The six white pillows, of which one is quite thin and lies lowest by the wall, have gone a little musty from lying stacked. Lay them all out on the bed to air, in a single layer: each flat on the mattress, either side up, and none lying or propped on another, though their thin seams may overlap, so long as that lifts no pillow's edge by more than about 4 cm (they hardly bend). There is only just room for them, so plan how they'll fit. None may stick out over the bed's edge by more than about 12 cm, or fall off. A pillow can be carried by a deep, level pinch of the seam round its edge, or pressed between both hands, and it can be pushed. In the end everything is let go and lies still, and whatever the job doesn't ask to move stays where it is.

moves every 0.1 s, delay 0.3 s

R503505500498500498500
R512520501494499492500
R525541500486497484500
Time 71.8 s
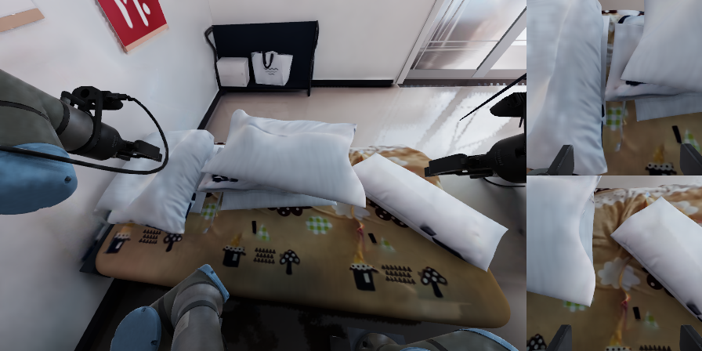C551 R601585316506587549599499490087 L416586339504587548600500491088

R538560498479495476500
R549569492472492470500
R558571486466488465500
R563565480461483462500
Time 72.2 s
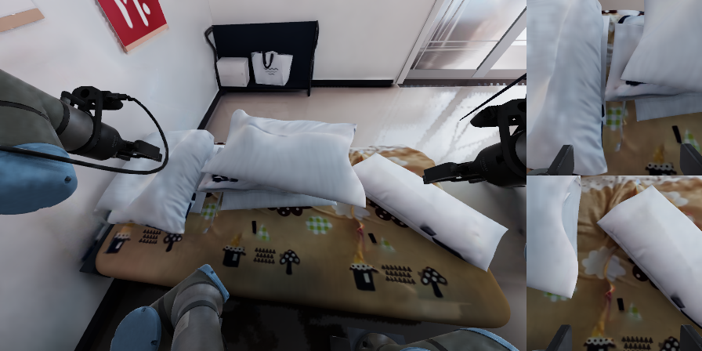C551 R606594316516591539599485493087 L416586339504587548600500491088

R564555479456479461500
R562542480454475461500
R556530486452473464500
R548520493452472467500
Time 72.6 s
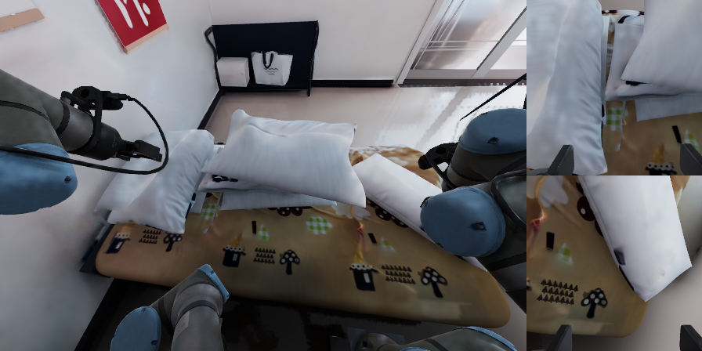C551 R628619311553585505582448524087 L416586339504587548600500491088

R538513501453474471500
R529510507458476476500
R520508510464479481500
R513507510472484487500
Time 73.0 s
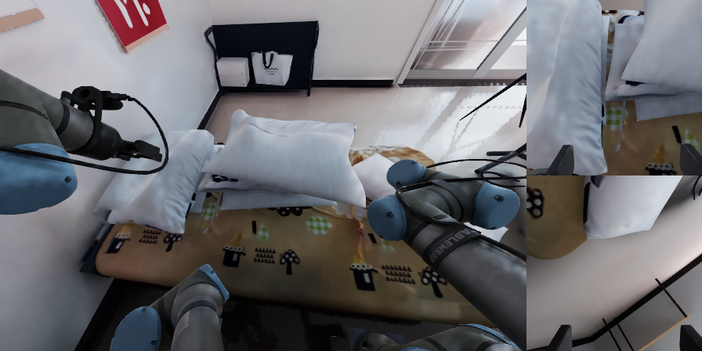C551 R649630306589544487534456583087 L416586339504587548600500491088

R506504508482490492500
R502502504492496497500
hold
hold
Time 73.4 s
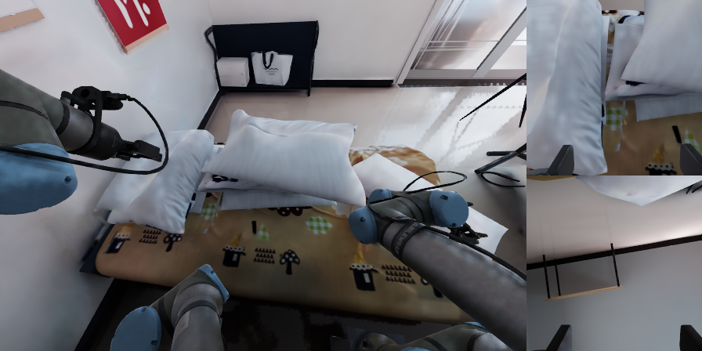C551 R655633309597523495508488599087 L416586339504587548600500491088

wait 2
R501501502497498498500
R503504506489493494500
R505510513476486489500
R505517520463479485500
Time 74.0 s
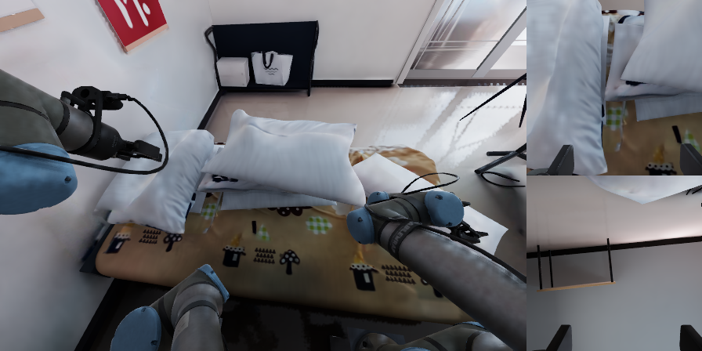C551 R655633309597522495507490599087 L416586339504587548600500491088

R502527527453474483500
R496540530446470482500
R489554529442468482500
R483567522440466483500
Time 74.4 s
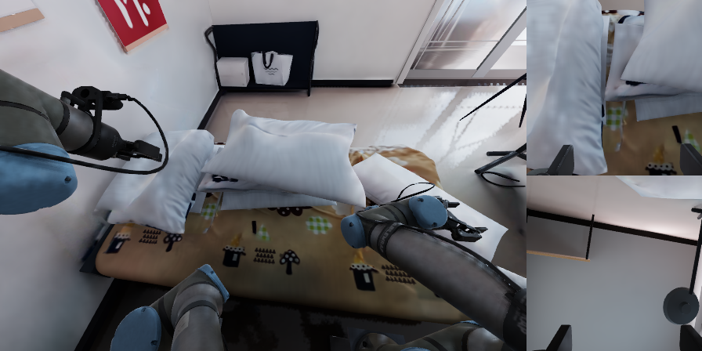C551 R656637314599509509489523597087 L416586339504587548600500491088

R479576512441468486500
R478578499446470489500
R479571490453475492500
R483557485464481495500
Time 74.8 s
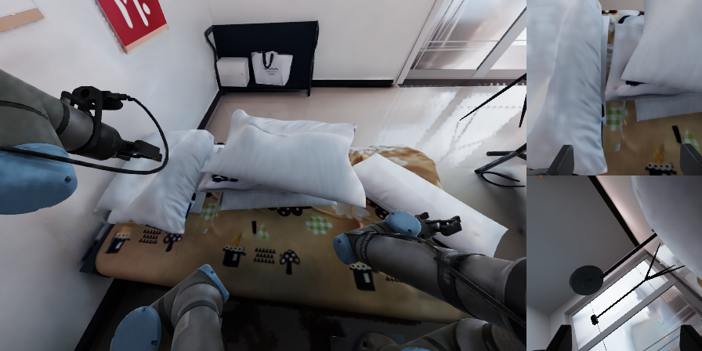C551 R652657324589508544470584546087 L416586339504587548600500491088

R489536488477488497500
R496516493490495499500
R499504498
hold
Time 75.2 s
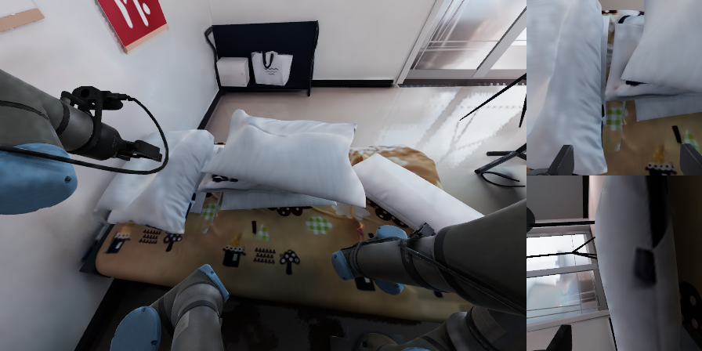C551 R645681321575530559474595485087 L416586339504587548600500491088

hold
hold
hold
R502504504500498500500
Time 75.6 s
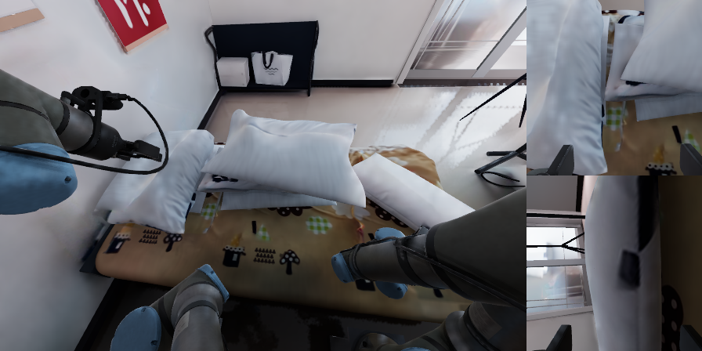C551 R645684319574533559475594479087 L416586339504587548600500491088

R503508508500496500500
R505511511500495500500
R504511511500495500500
R505511511500495500500
R504512511500495500500
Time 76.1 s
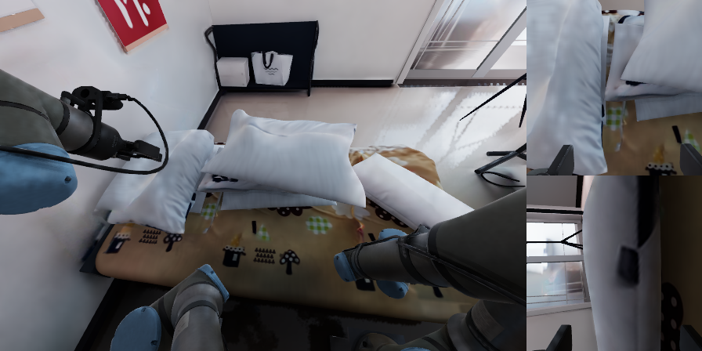C551 R645686322571533562475594478087 L416586339504587548600500491088

R505512511500495500500
R504510510500496500500
R504509510500496500500
R503510510501496500500
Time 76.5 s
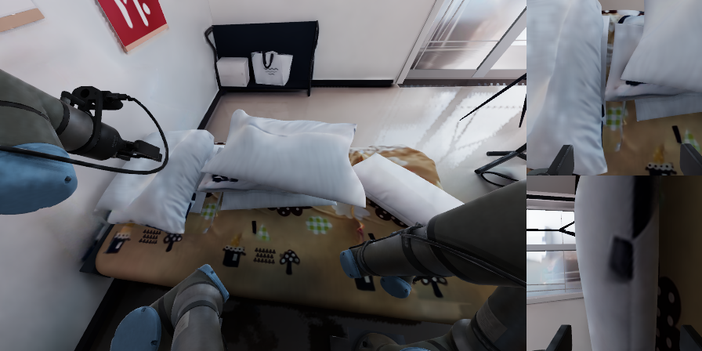C551 R647690326568533566477594477087 L416586339504587548600500491088

R504512511501495499500
R504512511500495499500
R505511511500495500500
R504511511500495500500
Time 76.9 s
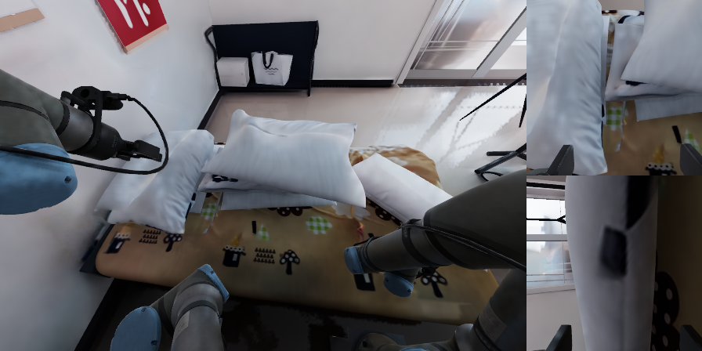C551 R648693329564532570478595477087 L416586339504587548600500491088

R505511511500495500500
R503510510500496500500
R506507511
R508505511
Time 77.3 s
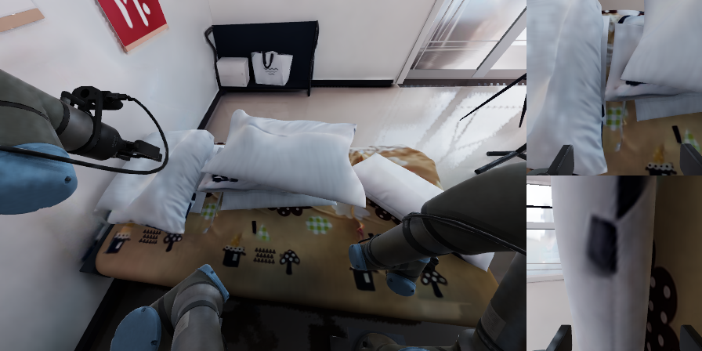C551 R650698333560532574480595475087 L416586339504587548600500491088

R511503513
R510503512
R509503513
R510503512
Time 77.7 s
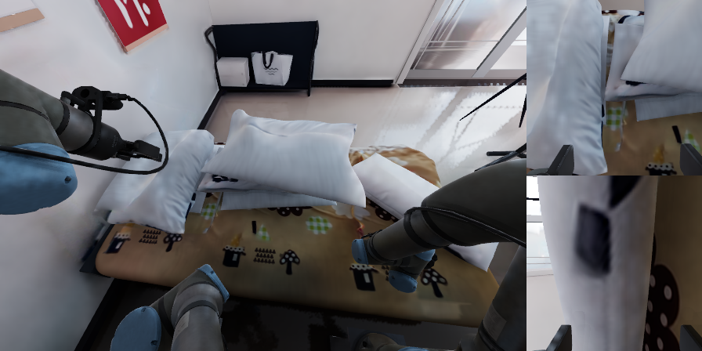C551 R652700338558532575480595475087 L416586339504587548600500491088

R510503513
R510503512
R509502512
R509500512
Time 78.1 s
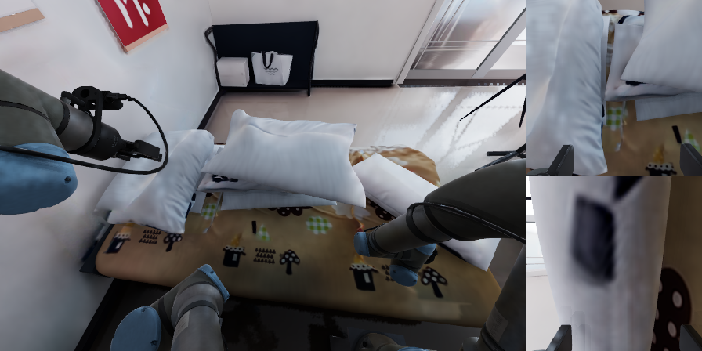C551 R656701343558532575480595475087 L416586339504587548600500491088

R510499513
R510499513
R510500512
R510499512
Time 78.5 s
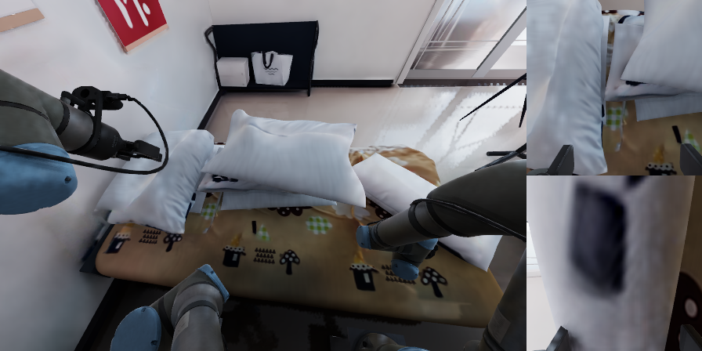C551 R659701347558532575480595475087 L416586339504587548600500491088

R510499513
R509499512
R506500507502500498460
R503500503504500496460
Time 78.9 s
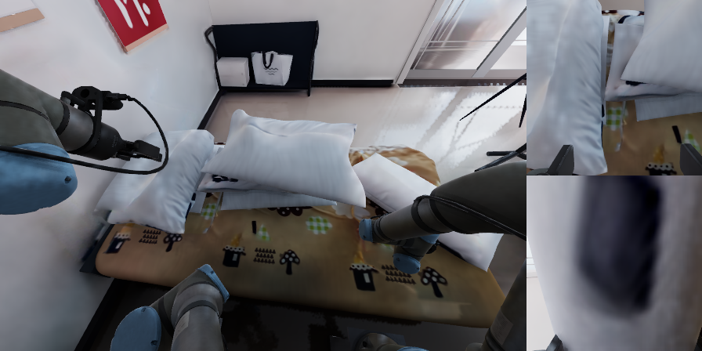C551 R663701351558532575480595475087 L416586339504587548600500491088

R501499501507500494460
R501499501508500494460
R501499500510500493460
R501499500510500492460
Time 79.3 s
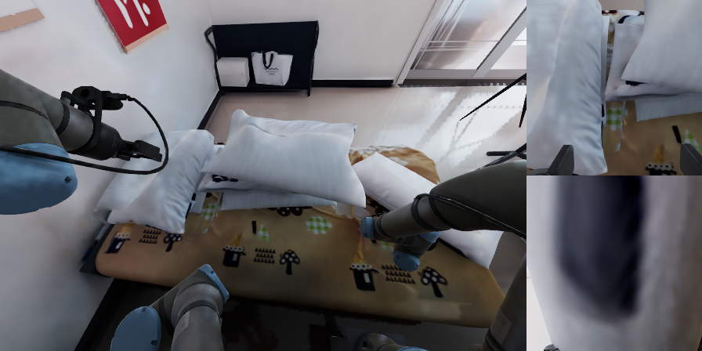C551 R665701354559526577484597479052 L416586339504587548600500491088

R500500500507500495467
R500501500502500498479
R500494500502500498481
R500487500504500496481
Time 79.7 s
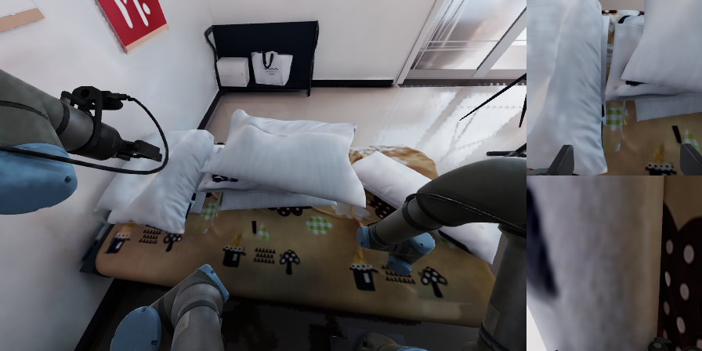C551 R665700354560513579492599490020 L416586339504587548600500491088

R500481500507500495482
R500484500506500496490
R500485501505500497490
R500485500503500498490
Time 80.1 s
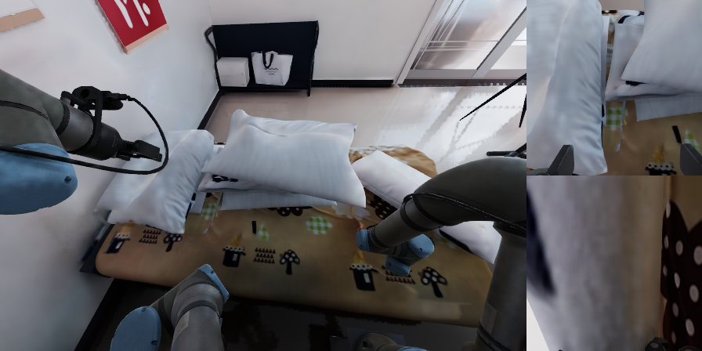C551 R665698354561507579496600494017 L416586339504587548600500491088

R500482500503500498490
R500480500504499497490
R500481501504499497490
R500484501503500498490
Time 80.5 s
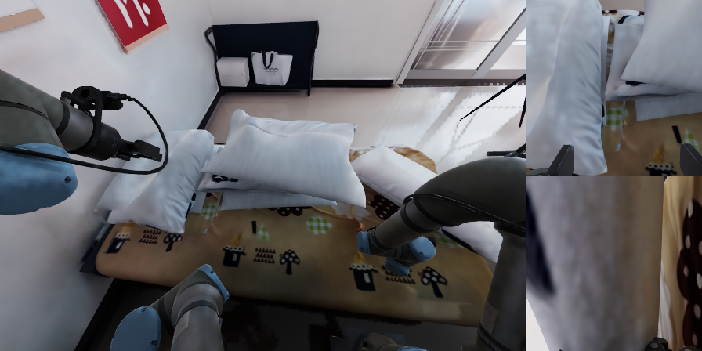C551 R665693354561501579499600499017 L416586339504587548600500491088

R500490501
R500495500
hold
hold
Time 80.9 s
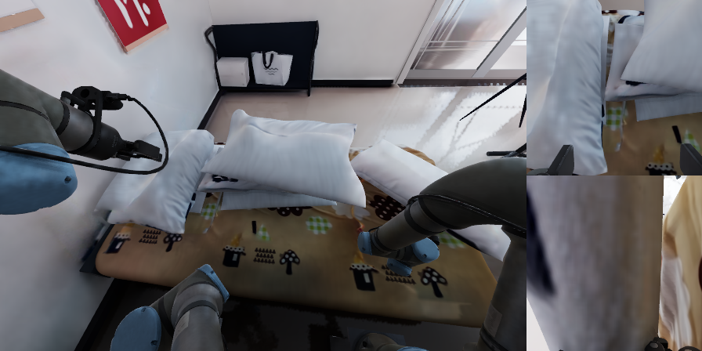C551 R665687354561497579502600503017 L416586339504587548600500491088

hold
hold
hold
hold
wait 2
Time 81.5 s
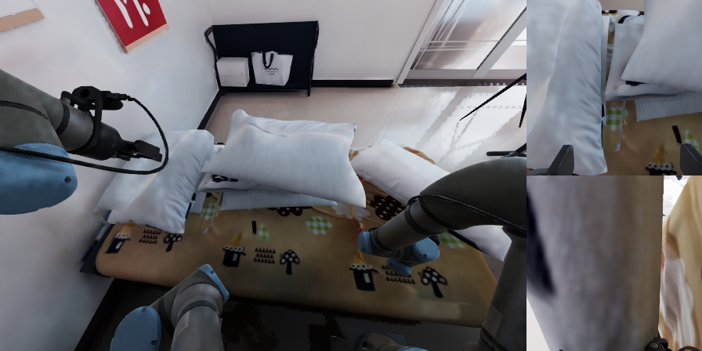C551 R665686354561496579502600503017 L416586339504587548600500491088

hold
R502500506500498500490
R505500511499496500490
R507500515499495500490
R507500515499495501490
R507500516500495501490
R508500515499495501490
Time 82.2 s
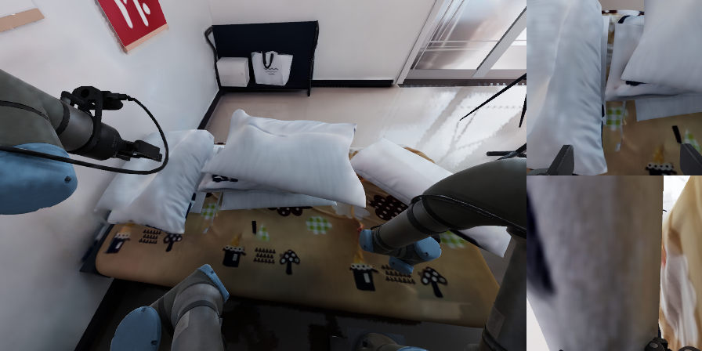C551 R666686357558496581502600503017 L416586339504587548600500491088

R507500513499496500490
R506501512499496500490
R506500514499496500490
R507501515499495501490
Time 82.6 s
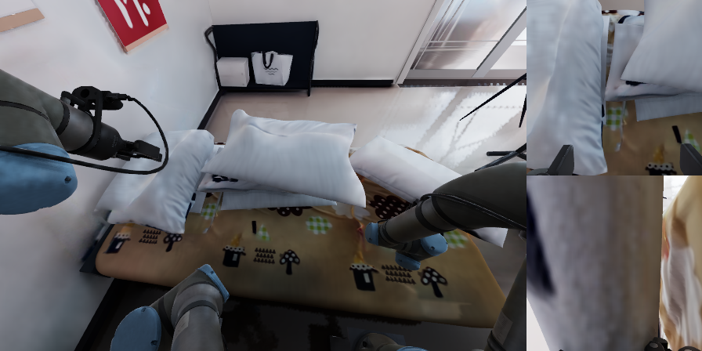C551 R669686363552498585501600502017 L416586339504587548600500491088

R507501515499495501490
R507501514499495501490
R507502514499496500490
R506502512499496500490
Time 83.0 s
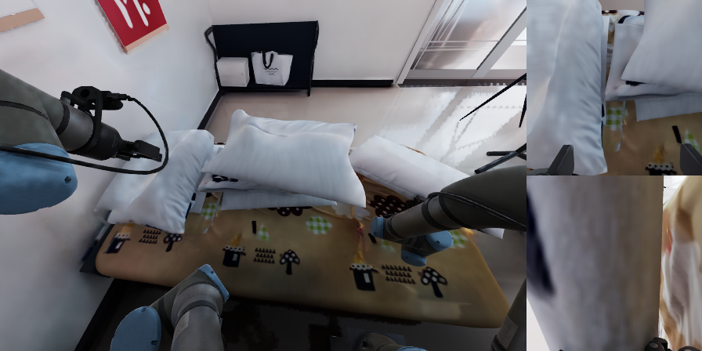C551 R670685368548499588501600501017 L416586339504587548600500491088

R506502513499496500490
R506501514499495501490
R507501516499495501490
R506501515499495501490
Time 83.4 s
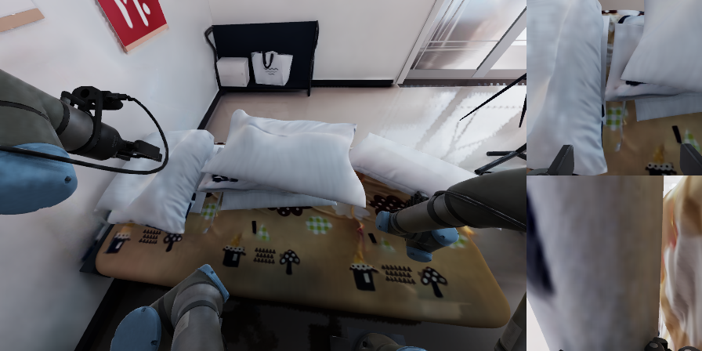C551 R673685373542500591501600500017 L416586339504587548600500491088

R506502515499495500490
R506502515499495500490
R505502511499497500490
R505502511499497501490
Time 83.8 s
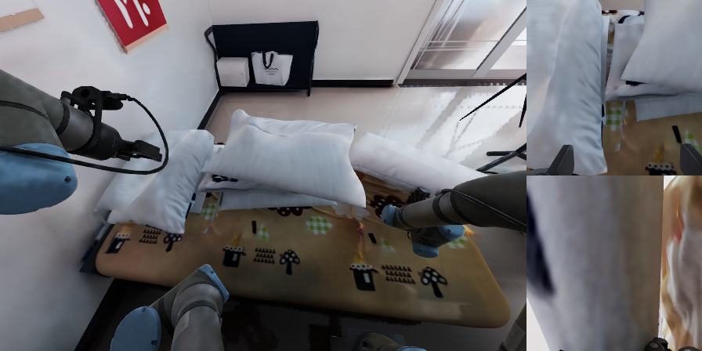C551 R675685379536501593500600499017 L416586339504587548600500491088

R504502512499496501490
R505501516499494501490
R505502516499494500490
R506502516499495500490
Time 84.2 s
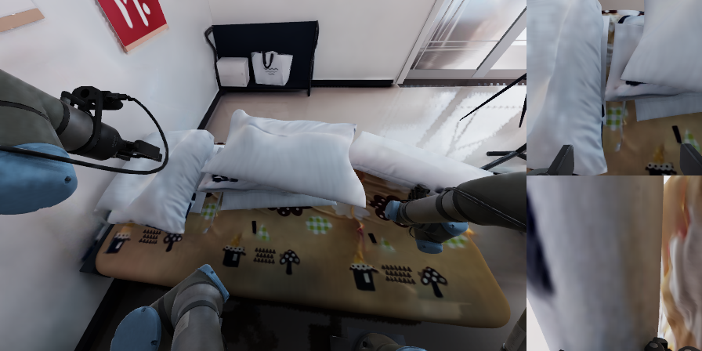C551 R676685383532502595500600498017 L416586339504587548600500491088

R505502515499495500490
R503502510499497501490
R503502510499496500490
R503502512499496500490
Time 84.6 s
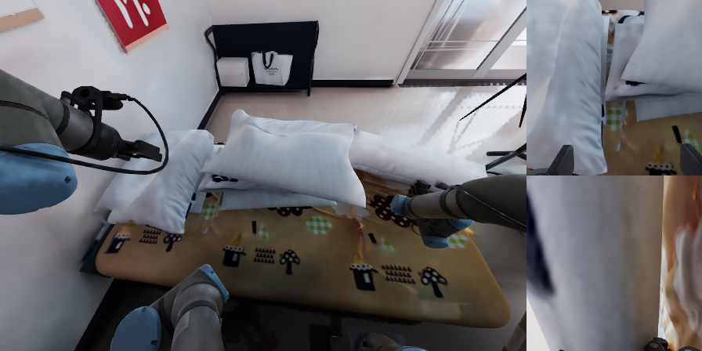C551 R678685389525503597500600497017 L416586339504587548600500491088

R504501516499494500490
R503502516498495501490
R504502516498495501490
R503502515499495500490
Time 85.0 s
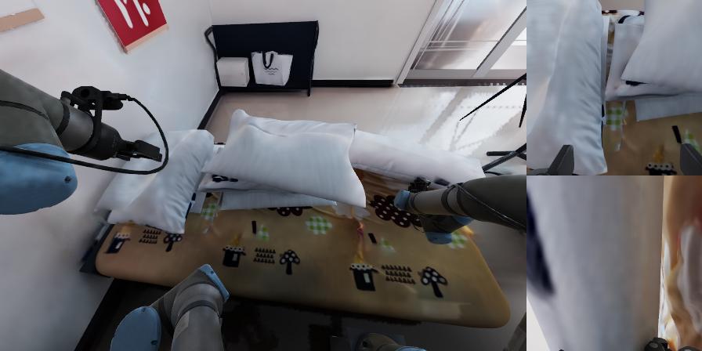C551 R679685393520504598500600496017 L416586339504587548600500491088

R503502515499494500490
R502502515499494500490
R503502516499494500490
R502503516499495500490
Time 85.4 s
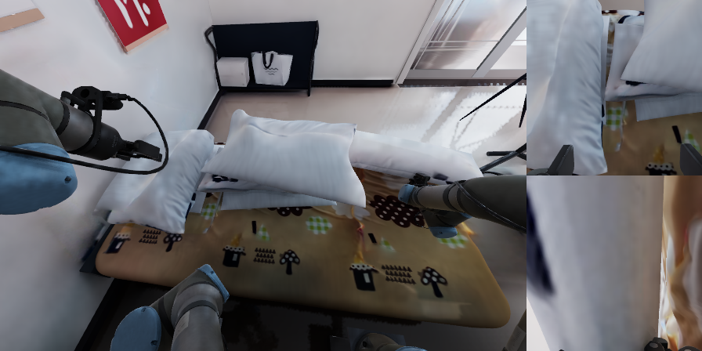C551 R680685399512505599500600495017 L416586339504587548600500491088

R502503516499495500490
R502502515499495500490
R502502514499495500490
R502502515499495501490
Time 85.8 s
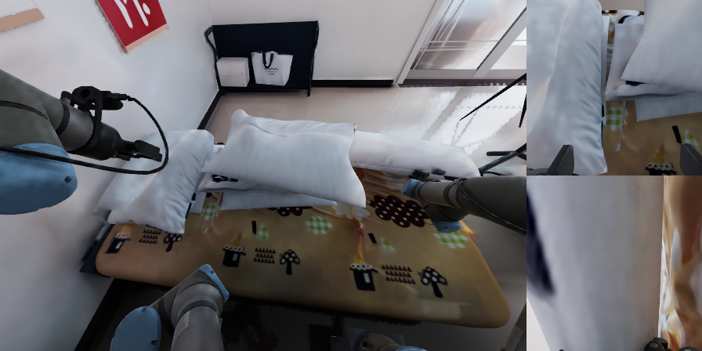C551 R681685405506506600500600494017 L416586339504587548600500491088

R502503516499494501490
R503502516499494500490
R503502515499494500490
R502502514499495500490
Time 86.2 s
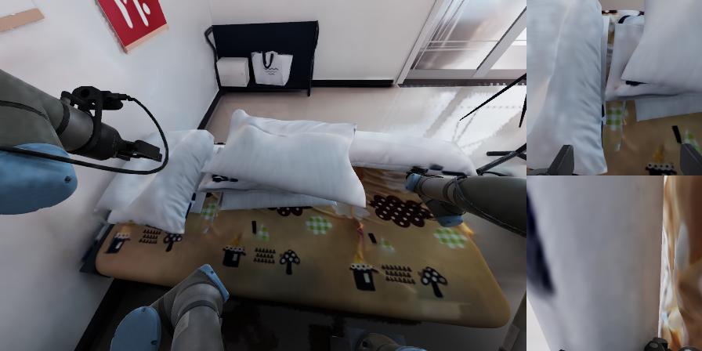C551 R681685411498507600500600493017 L416586339504587548600500491088

R502503514499495500490
R502503515498495500490
R502502516498494500490
R502502516499494501490
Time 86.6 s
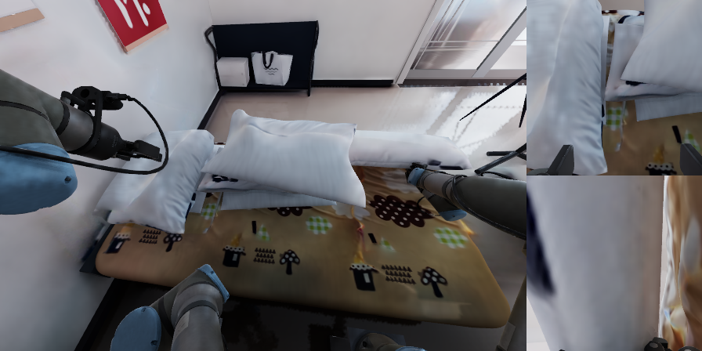C551 R682685417491508599501600492017 L416586339504587548600500491088

R502502515499494500490
R502503514499495500490
R501508508497497500490
R501515503495499500490
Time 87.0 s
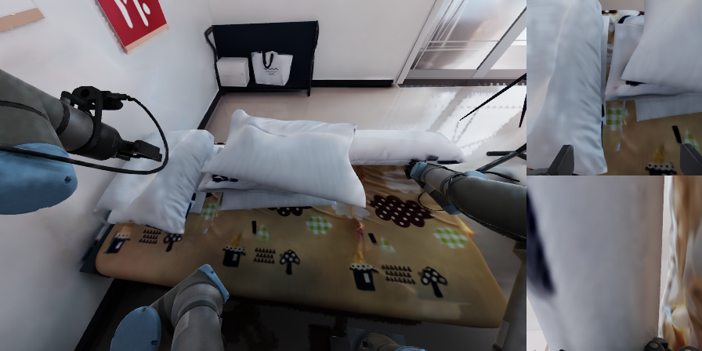C551 R682685422484509598502600491017 L416586339504587548600500491088

R501519500494500499490
R501519501494500499490
R500520500494501499490
R500520500494501499490
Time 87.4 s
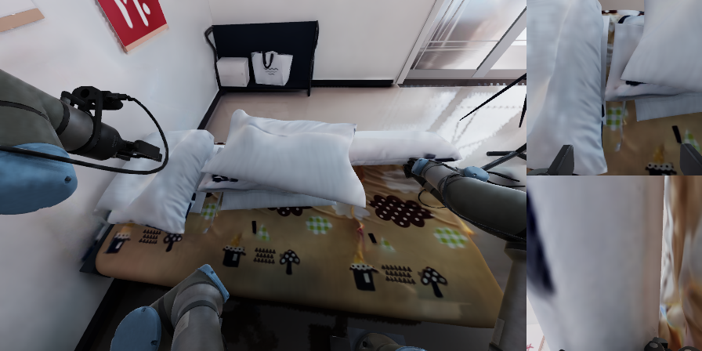C551 R683689425481514597503599486017 L416586339504587548600500491088

R500516500495500499490
R499513505496500499490
R497511509497500500490
R497510507495500499527
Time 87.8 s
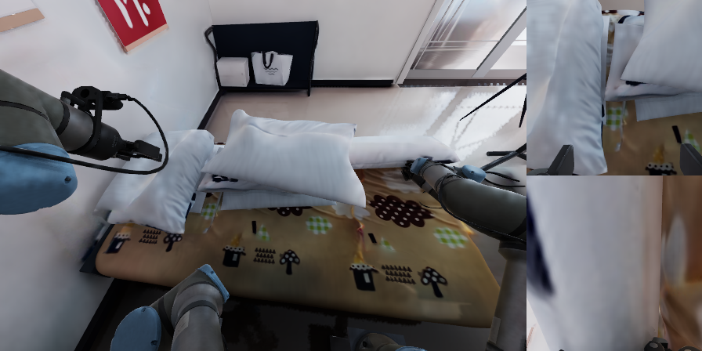C551 R683694425482520596504598480017 L416586339504587548600500491088

R498508502493500499527
R499507499491500499540
R499506500491500499540
R500505499493500499540
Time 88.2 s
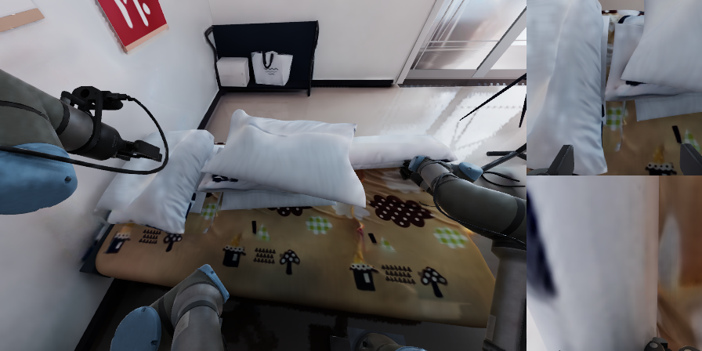C551 R682696427482525595505597475021 L416586339504587548600500491088

R500505497495500499534
R501505492498500500520
R502503489499500500507
R503502485
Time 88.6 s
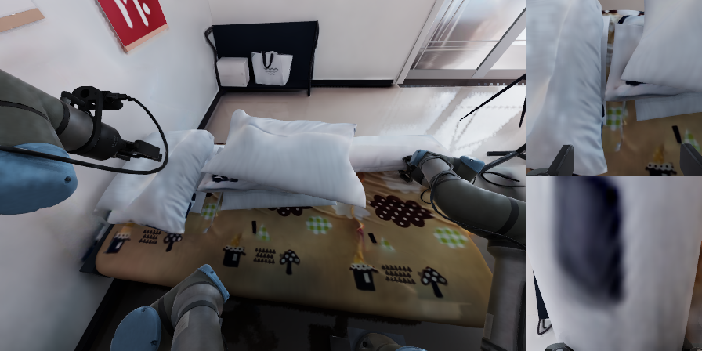C551 R682698427482535592507594466080 L416586339504587548600500491088

R504499484
R504499483
R503499484
R503499485
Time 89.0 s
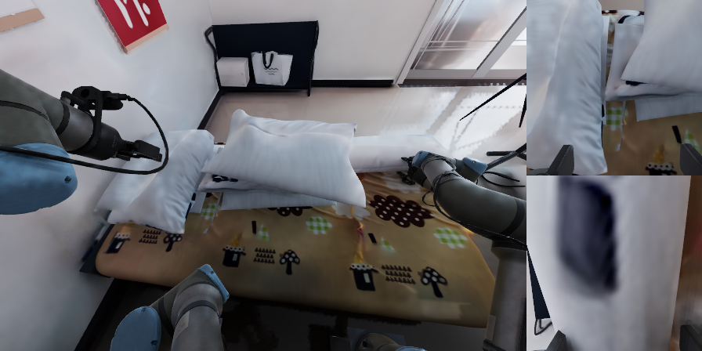C551 R683698423482535592507593465087 L416586339504587548600500491088

R502500489
R502495491
R502490493
R502485493501500501500
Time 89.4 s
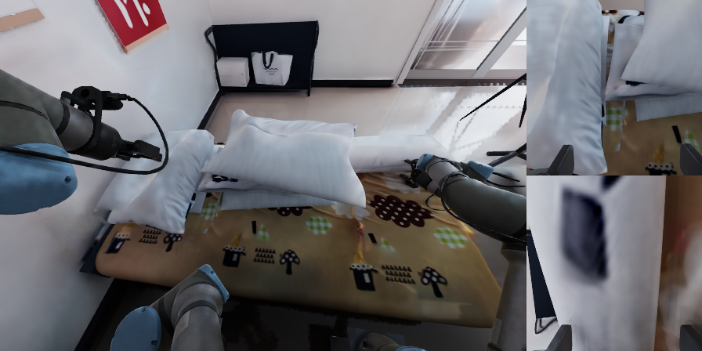C551 R684698418482535592507593465087 L416586339504587548600500491088

R502486493
R501485493
R502486493
R502486493
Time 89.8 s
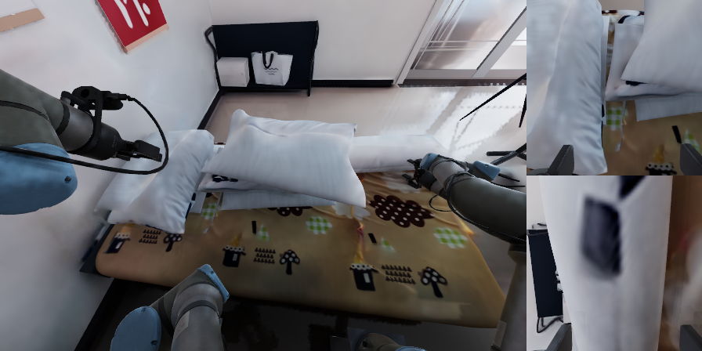C551 R684694415482535592507594466087 L416586339504587548600500491088

R501492495
R500497497
hold
hold
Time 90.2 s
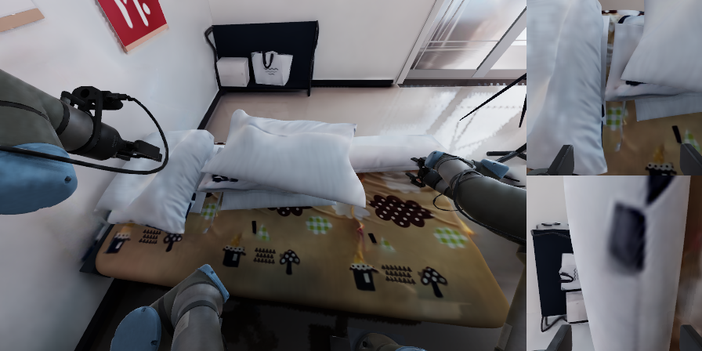C551 R685688413482534592507594466087 L416586339504587548600500491088

hold
R496497500500501500500
R492493500500502499500
R488489501499503499500
R490491501
R490492500499502499500
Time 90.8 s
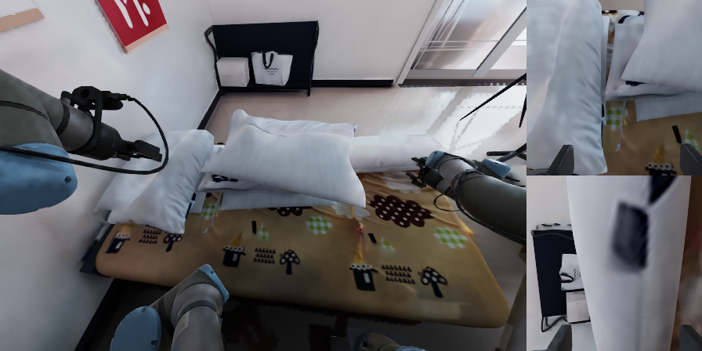C551 R684687413483534592506594466087 L416586339504587548600500491088

R489492500499502499500
R487490500499503499500
R487489500499503499500
R487490499500503499500
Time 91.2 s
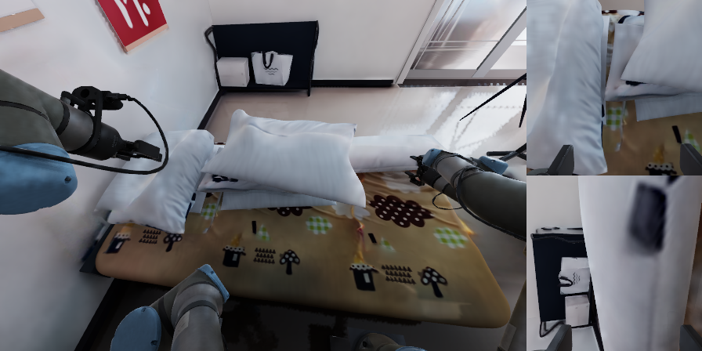C551 R681684413486536592507593465087 L416586339504587548600500491088

R487489500500503499500
R487490500499503499500
R491492500
R490493499
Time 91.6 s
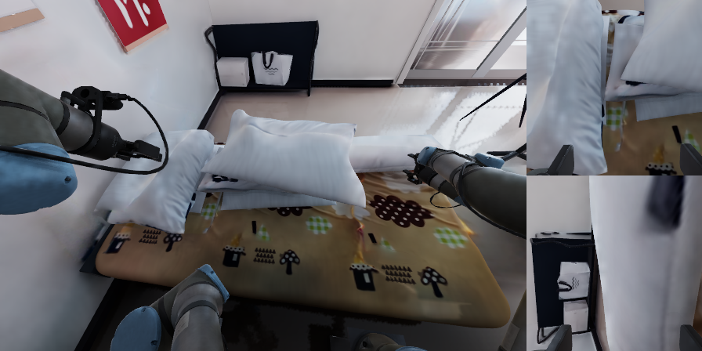C551 R676680412490537593506593464087 L416586339504587548600500491088

R490492499500502499500
R487489498
R488489498500503499500
R488489498500502499500
